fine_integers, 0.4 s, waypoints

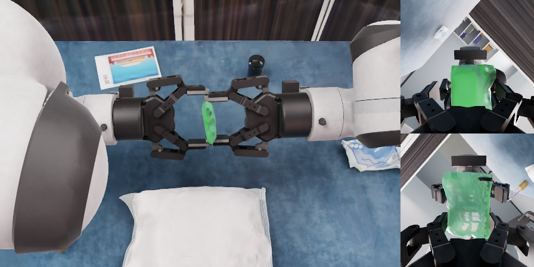R 448 -43 198, -1 100 0, -70 -1 -72, 60. L 469 -31 169, -1 -100 -1, 69 -1 73, 85. Camera 81 -6 817, 48 -2 -88, -4 -100 0
44786,-4285,19842,-14913,5945,6108,5984,46884,-3084,16932,14985,5900,-5988,8470

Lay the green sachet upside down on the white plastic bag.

44831,-4329,19849,-14883,5921,6073,5988,47555,-3423,17034,14878,6104,-5972,8453
